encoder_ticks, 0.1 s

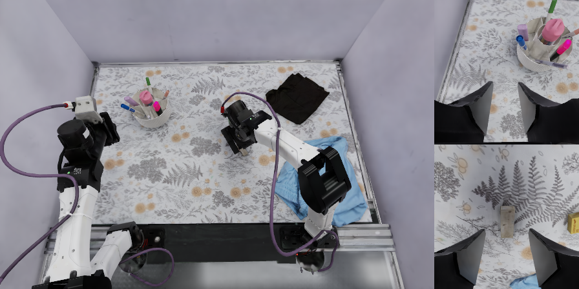R joints 34 113 84 -44 0 3, 336 -82 40, 25 14 -96, 52 -86 0, 61. L joints 10 61 52 -17 0 0, 340 364 218, 88 15 -45, 17 -99 1, 37. Camera 4 9 896, 37 0 -93, -1 -100 -1
2430,3338,3001,1549,2053,2077,61,2157,2741,2635,1849,2048,2046,37

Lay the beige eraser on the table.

2430,3340,2984,1569,2054,2085,61,2157,2741,2635,1849,2048,2046,38
